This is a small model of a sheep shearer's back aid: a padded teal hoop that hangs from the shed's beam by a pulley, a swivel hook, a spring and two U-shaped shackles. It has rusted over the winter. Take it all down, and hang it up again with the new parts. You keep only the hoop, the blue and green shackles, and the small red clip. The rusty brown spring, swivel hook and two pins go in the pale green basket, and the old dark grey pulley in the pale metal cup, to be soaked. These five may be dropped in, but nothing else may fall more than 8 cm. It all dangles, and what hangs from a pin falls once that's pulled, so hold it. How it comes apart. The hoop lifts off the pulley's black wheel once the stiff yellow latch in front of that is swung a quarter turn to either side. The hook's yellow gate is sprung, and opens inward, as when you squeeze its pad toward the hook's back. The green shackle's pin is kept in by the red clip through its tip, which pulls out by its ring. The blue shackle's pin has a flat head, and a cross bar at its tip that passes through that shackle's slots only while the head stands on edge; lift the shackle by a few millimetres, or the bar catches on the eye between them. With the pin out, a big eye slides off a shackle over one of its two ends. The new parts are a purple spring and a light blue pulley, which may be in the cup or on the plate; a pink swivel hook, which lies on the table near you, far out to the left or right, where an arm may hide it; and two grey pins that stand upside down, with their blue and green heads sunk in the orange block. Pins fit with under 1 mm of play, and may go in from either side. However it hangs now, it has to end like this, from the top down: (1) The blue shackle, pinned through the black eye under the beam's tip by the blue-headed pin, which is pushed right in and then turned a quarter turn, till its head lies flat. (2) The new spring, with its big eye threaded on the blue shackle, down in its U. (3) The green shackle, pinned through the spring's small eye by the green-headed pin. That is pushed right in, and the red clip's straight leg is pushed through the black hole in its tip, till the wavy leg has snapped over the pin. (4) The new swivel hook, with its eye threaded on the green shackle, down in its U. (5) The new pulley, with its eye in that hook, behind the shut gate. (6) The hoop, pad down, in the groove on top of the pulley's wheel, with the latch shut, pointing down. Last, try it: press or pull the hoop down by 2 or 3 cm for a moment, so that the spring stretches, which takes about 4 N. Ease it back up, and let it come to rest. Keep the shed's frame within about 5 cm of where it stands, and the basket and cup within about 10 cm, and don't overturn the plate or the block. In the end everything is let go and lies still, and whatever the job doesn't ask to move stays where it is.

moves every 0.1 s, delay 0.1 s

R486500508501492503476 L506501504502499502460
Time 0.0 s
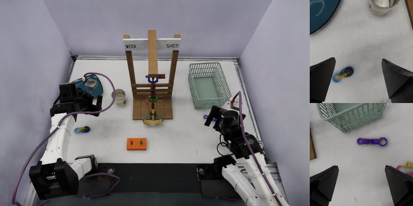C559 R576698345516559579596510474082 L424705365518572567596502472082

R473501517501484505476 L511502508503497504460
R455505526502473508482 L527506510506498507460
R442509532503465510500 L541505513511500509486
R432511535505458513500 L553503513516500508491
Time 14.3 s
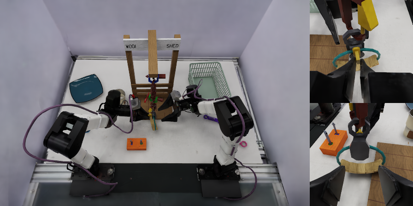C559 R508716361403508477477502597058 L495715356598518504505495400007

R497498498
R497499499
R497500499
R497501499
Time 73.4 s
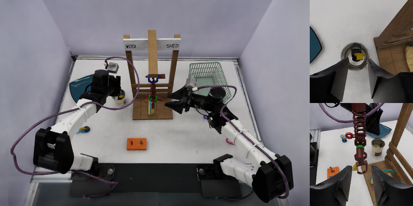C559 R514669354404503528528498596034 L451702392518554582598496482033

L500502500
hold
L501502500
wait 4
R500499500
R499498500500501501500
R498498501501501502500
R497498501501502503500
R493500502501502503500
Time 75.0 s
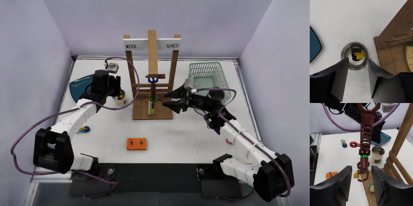C559 R510667353403498525525494597034 L451702392518554582598496482033

R482509512495504500500
R487502511497504501500
R489497510498504501500
R494497509498504501500
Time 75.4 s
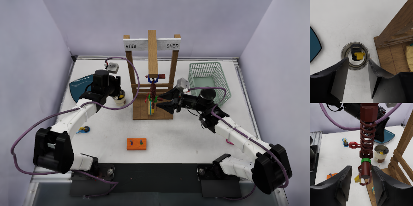C559 R505670354403500525525496597034 L451703392517555582598496482033

R496499508498504501500
R498501507497504501500
R498501507497503501500
R498501506497503500500
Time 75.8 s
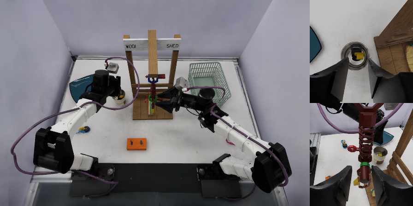C559 R504669355403499526526496597034 L451703392517555582598496482033

R499502506497503500500
R499501505497503500500
R499501503
R499501502
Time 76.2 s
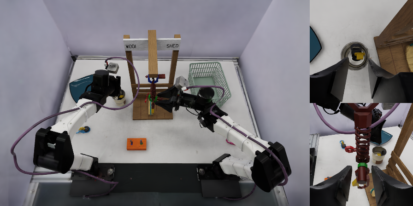C559 R504669356404499528528497596034 L451703392517555582598496482033

hold
hold
hold
hold
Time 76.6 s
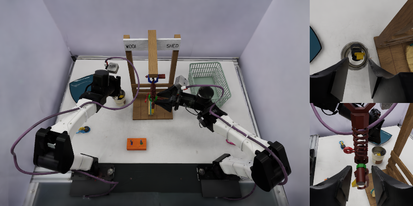C559 R504669357404499529529498596034 L451703392517555582598496482033

R501501499500499500466 L505496499503507503500
R501501499500499500466 L510492498507515505500
R500501499500499500477 L517487493512525509500
R500501499500499500484 L522483488517532511500
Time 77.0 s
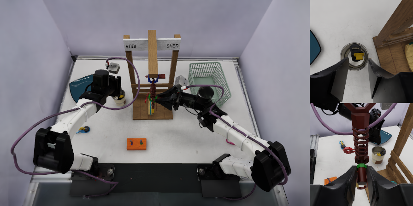C559 R504669357404499529529498596016 L453702392523553581596499473033

R500501498500499500484 L527477482522537514500
R500501498500499500484 L531469481527541514500
R500501498500497500490 L533467479531543515500
R500501498500496500490 L535467477533544515500
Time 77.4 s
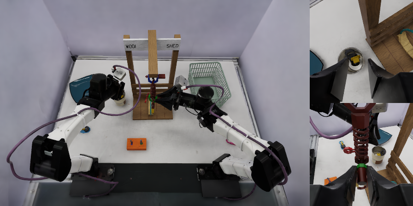C559 R504669356404499529529498596016 L459697388545542579581518444033

R500501497500493499490 L536469474535543515500
R500501498500492499490 L536469472536542515500
R501501500499490499490 L536469469539541514500
R502501501500489498490 L535469466540540513500
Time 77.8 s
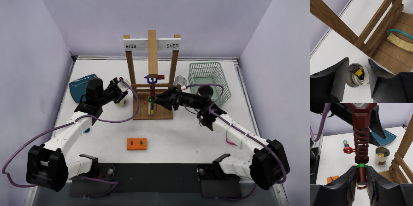C559 R503669356403499523523498597016 L466690383566529570557542429033

R502501501499487498490 L534470463542539512500
R502501500499487498490 L532470461544538511500
R502501499500487498490 L530471458546536510500
R503501499500488498490 L529473456546534509500
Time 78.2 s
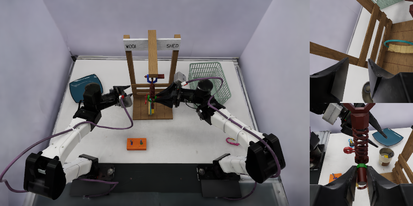C559 R503669357401501511511499599016 L476681373586513549523576439033

R503500499500489499490 L526475454547532508500
R503500500500491499490 L524477453546531507500
R503500499500493499490 L519481455543528505500
R503500499501495499490 L517484457540526504500
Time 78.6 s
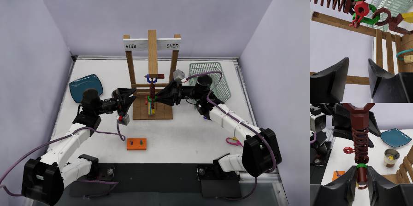C559 R503669357400501502502501600016 L482674362596503526504596473033

R503500500501497499490 L513489461534522502500
R503500501 L511492465529518502500
R503500502 L508496472521514501500
R502501503 L506498477515510501500
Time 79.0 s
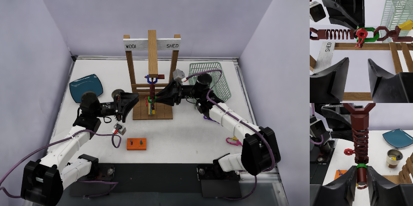C559 R503669357400502499499501600016 L485670354600500510500600502033

R501501502 L504502484508507501500
L503505489503504501500
L503506492501503501500
L503507494
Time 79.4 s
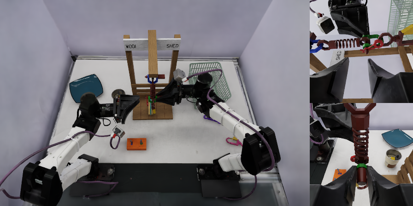C559 R503669357400502499499499600016 L486668351600499506501599511033

L502507494
L502508495498502501500
L502507496498502501500
L501505497
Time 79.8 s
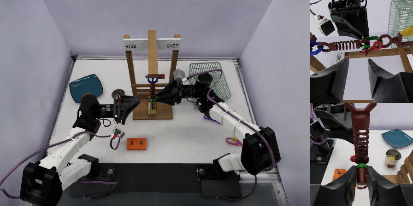C559 R503669357400502499499499600016 L486669350600499504500599511033

L501503498
L500503499
L500503500
L500503501
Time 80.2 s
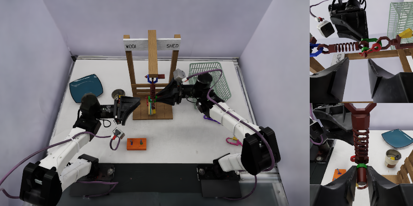C559 R503669357400502499499499600016 L486669349600499503500599511033

L500502501
hold
hold
hold
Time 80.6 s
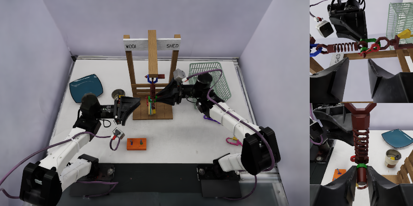C559 R503669357400502499499499600016 L486670349600500503500599510033

hold
L500502501491499499494
L500503501483499499494
L500504501472499498495
L500504502464499498500
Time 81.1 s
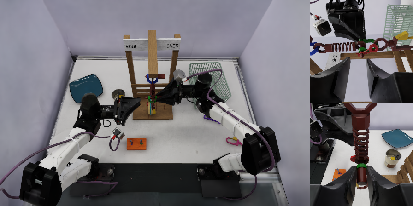C559 R503669357400502499499499600016 L486671350600500503500600500028

L500503502457499497500
L501501502453499497500
L501499503450499496500
L501496504450499496500
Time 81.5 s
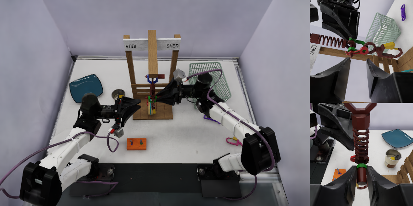C559 R503669357400502499499499600016 L486675349600500504502591459028

L501493504450499496500
L500489505451499496500
L500488505452498495500
L500489504452499495500
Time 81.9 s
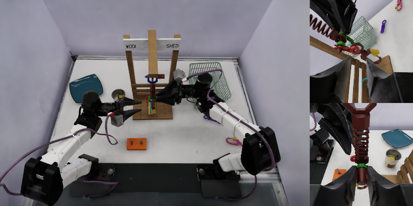C559 R503669357400502499499499600016 L488678349600500504503560420028

L499489504452498495500
L499487506453498495500
L499485506454498495500
L499485506455498495500
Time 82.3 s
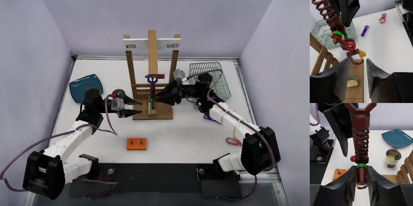C559 R503669357400502499499499600016 L488680349600500505505515401028

L499486506459498495500
L499486507462498495500
L499485507470499496500
L498484508476499496500
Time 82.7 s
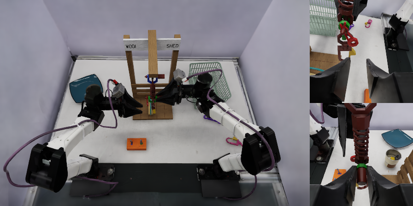C559 R503669357400502499499499600016 L488682349600501507507471405028

L498482507485499496500
L498483507490499496500
L498483506497499497500
L498483507501499497500
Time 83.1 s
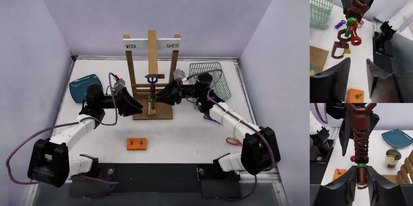C559 R503669357400502499499499600016 L488682349600501507506454412028

L498483507504498498500
L498484507505498498500
L498484508506498498500
L498485507506499498500
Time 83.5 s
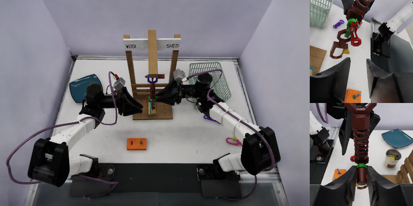C559 R503669357400502499499499600016 L488681350600501507507453412028

L499489505505499499500
L500495502
hold
hold
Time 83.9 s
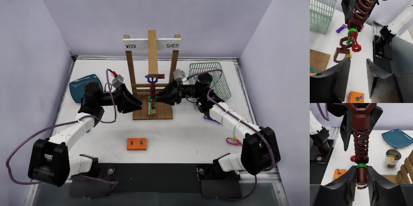C559 R503669357400502499499499600016 L488678351600499508507456410028

hold
L500501500
L501502501
L503501503499499501500
L505501505
L510501506
L514502507
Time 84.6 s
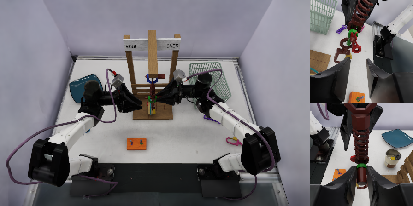C559 R503669357400502499499499600016 L488677352600499508507458410028

L517504505
L518504504
L515504504
L512504504
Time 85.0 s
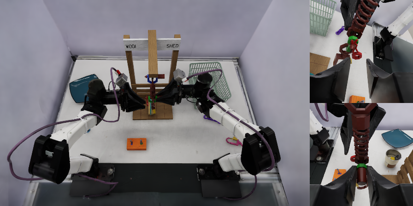C559 R503669357400502499499499600016 L492677352600499507506457410028

L508503504
L505503504
L504502503
L504503503
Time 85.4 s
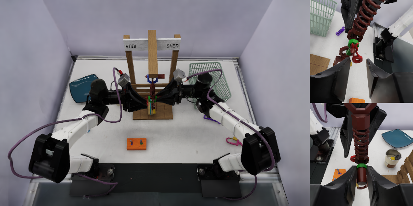C559 R503669357400502499499499600016 L493677353600500508507457410028

L504503502
L503503502
L502502501
hold
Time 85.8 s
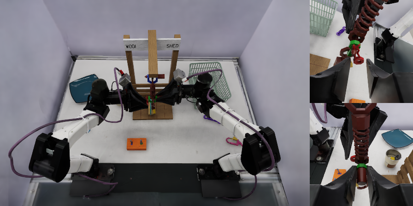C559 R503669357400502499499499600016 L494678353600500509508456411028

hold
hold
hold
L500500499500500500472
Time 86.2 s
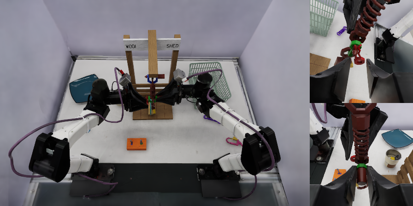C559 R503669357400502499499499600016 L494678353600500509508456411028

L500500500500500500472
L500500500500500500482
L500499500501500500483
L500500500500500500483
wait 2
L500499500
hold
L500500499501500500490
L500501499
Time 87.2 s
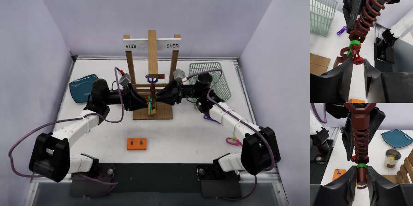C559 R503669358400502499499499600016 L494678353600501509508456411017

L500504498
L500507496
L500511495
L500515493
